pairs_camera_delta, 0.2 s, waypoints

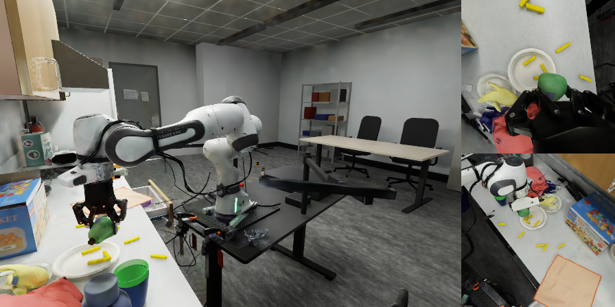R -378 235 701, -1 97 22, 98 -3 19, 58. Camera 612, 0 -98 -21

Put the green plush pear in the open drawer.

position x=+2 y=-3 z=-1 rotation rx=-0.6 ry=+0.2 rz=-0.6 grip=-40
